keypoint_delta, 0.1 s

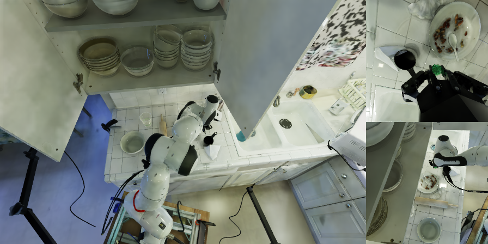R 158 1068 678, -4 100 9, -45 -9 89, 28. Camera 1165, 0 83 56, 100 0 0

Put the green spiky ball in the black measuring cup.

R509497485490498522507505466
